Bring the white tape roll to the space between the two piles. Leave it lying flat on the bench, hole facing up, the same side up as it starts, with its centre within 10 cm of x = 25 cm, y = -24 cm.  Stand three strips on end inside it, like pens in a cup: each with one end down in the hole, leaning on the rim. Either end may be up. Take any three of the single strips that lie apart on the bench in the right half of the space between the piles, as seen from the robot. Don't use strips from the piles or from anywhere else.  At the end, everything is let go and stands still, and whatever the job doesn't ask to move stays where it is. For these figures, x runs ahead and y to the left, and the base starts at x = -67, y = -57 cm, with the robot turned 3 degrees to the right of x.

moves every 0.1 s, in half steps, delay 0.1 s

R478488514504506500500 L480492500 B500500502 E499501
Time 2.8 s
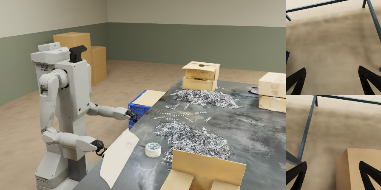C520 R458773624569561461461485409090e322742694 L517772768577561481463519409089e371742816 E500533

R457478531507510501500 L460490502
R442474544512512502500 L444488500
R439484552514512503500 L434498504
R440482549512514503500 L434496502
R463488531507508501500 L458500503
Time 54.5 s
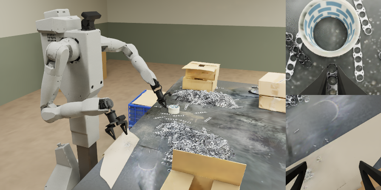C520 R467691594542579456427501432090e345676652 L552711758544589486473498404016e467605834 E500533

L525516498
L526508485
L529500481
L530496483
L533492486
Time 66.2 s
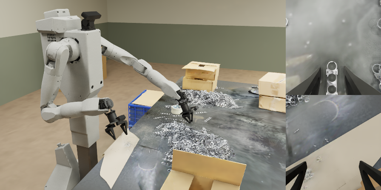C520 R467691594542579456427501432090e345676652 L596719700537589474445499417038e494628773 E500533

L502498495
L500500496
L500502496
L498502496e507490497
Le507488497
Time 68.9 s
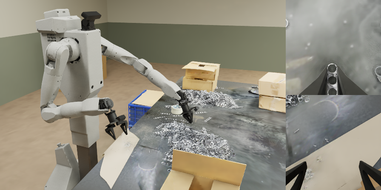C520 R467691594542579456427501432090e345676652 L597719700538589474444500417016e495627772 E500533

L499462498
L500442500492500490500
L507434512488500481500
L510434524486498476500e490474580
L506444530486496476500e487478574
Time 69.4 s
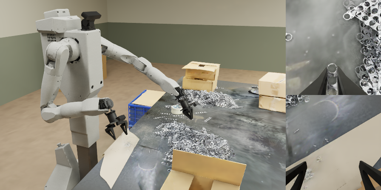C520 R467691594542579456427501432090e345676652 L597705696547581466444499417016e494625780 E500533

L498470522493498488500
L501488513
L502498510
L501498502
hold
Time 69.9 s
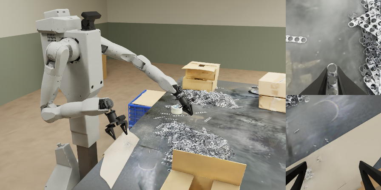C520 R467691594542579456427501432090e345676652 L597702699552578465444500417016e492622790 E500533

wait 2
L496478512492508490500
L490456524483514479500
L490446545480516473500
L493454566482514473500
L489454563480516473500
L483452553479518474500
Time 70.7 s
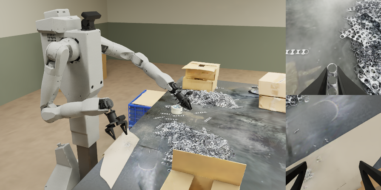C520 R467691594542579456427501432090e345676652 L594689703559557443432498427016e487618803 E500533

L478458557477518477500
L475466565477518477500
L474482578478516479500
L472494583480514482500
L479504565486510488500
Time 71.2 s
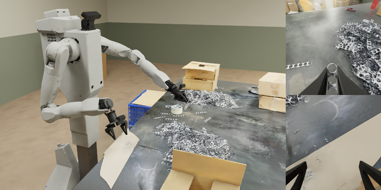C520 R467691594542579456427501432090e345676652 L588680714557531424421498439016e480615816 E500533

L478502563485510489500
L473492565479512487500
L478494557484510487500
L476506568486510488500
L473502572481512486500
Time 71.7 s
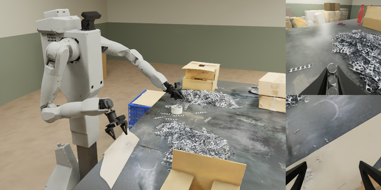C520 R467691594542579456427501432090e345676652 L582678727550512414414498449016e474616822 E500533

L478504561485510489500
L484532550491506493500
L487546538491506493500
L491540521494504496500
L490546498
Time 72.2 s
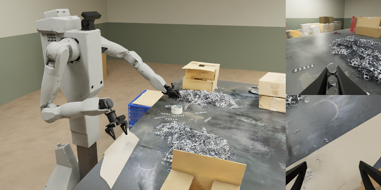C520 R467691594542579456427501432090e345676652 L578682741544497410410500456016e472620822 E500533

L494540490e494540474
L500538496e492540475
L493534499
L486538497
L495524498
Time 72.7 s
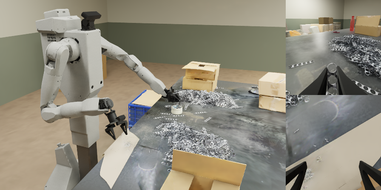C520 R467691594542579456427501432090e345676652 L578690740543496410410499457016e471627816 E500533

L498520496
L500516496
L498512496
L500510496e491520489
L500512496e490522487
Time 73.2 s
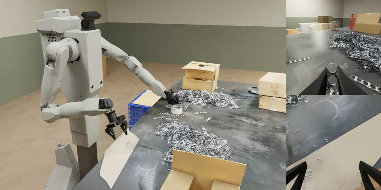C520 R467691594542579456427501432090e345676652 L579692740543496410410501457016e471630814 E500533

L492522497
L485524495501502502514
L492510497500500500514
L498504501500500500509
hold
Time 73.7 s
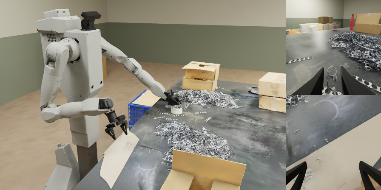C520 R467691594542579456427501432090e345676652 L578695739544496410410500456028e470633812 E500533

hold
hold
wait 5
L492480516
L483460533
L486438530507494506500
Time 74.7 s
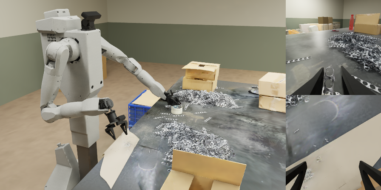C520 R467691594542579456427501432090e345676652 L576694738542495409409499458028e469631814 E500533

L500424526512486512500
L496444502518484517500
L495470483519482520500
L492488471519482525505
L488492466519482525505
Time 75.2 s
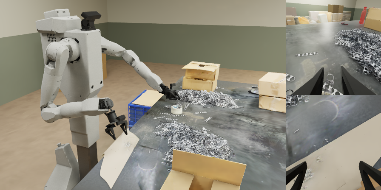C520 R467691594542579456427501432090e345676652 L574685739556517419419491442030e466616829 E500533

L493490473518480523506
L496486476518480523500
L499490477518478523500
L497492473518478523500
L493498468519480525500
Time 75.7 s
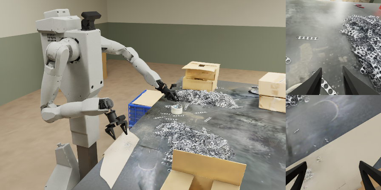C520 R467691594542579456427501432090e345676652 L573687733564541434433486427034e466612831 E500533

L495502467519480525500
L496506465516480524500
L496510458516480524500
L492518456516480524505
L495522457516480524505
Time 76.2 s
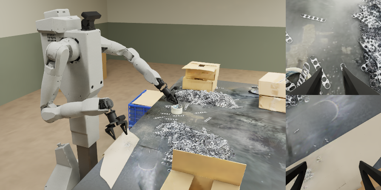C520 R467691594542579456427501432090e345676652 L571692727562568460455488411036e471616825 E500533

L495532457516480524500
L495538457516480524500e523552436
L496542458516478524500e525554429
L491546458514480524500
L490536470509490518500
